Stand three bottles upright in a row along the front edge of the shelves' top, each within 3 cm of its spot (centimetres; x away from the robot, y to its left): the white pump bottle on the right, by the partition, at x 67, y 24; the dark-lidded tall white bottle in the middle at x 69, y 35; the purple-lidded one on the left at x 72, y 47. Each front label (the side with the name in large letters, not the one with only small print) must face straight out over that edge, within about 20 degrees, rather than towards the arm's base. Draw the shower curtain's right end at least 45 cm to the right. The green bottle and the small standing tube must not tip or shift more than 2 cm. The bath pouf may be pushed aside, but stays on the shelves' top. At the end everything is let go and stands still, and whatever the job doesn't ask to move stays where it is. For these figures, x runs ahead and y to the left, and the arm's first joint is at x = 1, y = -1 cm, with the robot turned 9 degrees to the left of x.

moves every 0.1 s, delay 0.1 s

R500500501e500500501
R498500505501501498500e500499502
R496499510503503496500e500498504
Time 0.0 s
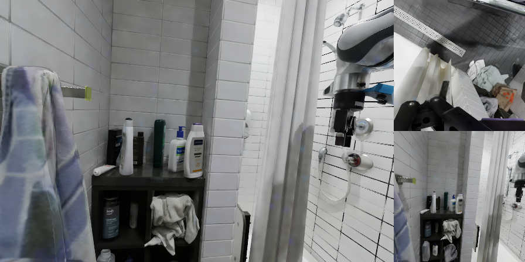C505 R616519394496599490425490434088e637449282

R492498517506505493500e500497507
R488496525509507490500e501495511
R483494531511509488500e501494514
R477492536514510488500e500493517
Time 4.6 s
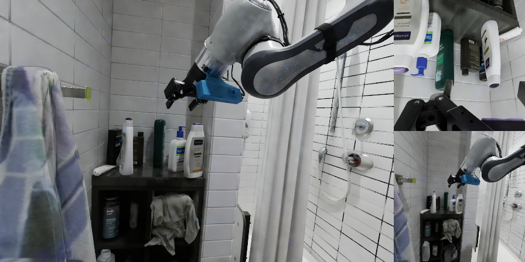C505 R485498405453565560421499439081e617438317

R466503523498481496500
R469502521499483497500
R472501520500484497500
R474501519500485497500
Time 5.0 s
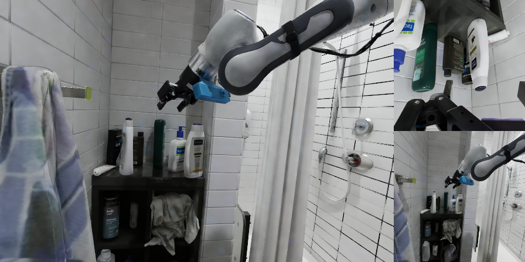C505 R476500413445568549433499426081e609438324

R476501519500486497500
R476501519500486497500
R475502519500485497500
R474503519499484496500
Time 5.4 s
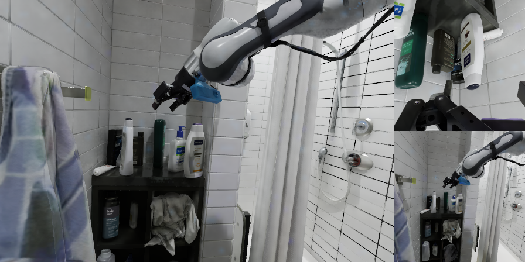C505 R468500419440569540444499417081e600440328

R471503522499482496500
R467503524499480496500
R461503529499477495500
R457503534499475495500
